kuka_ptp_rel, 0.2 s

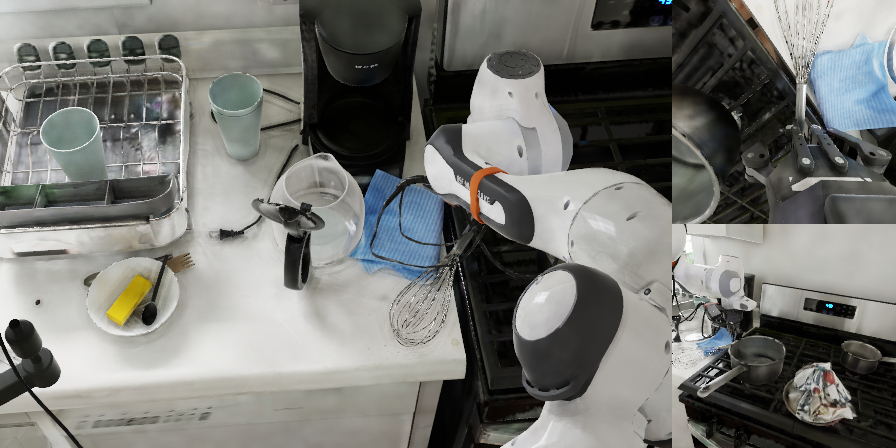R joints -67 41 63 -107 -44 121 44, 614 -129 57, 1 1 -100, 48 88 1, 16. Camera -202 42 1183, 58 4 -82, 7 -100 0

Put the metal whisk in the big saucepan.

PTP_REL {A1 -2.11, A2 -2.23, A3 3.58, A4 1.55, A5 2.73, A6 -3.65, A7 -1.53}
GRIP(0.0)
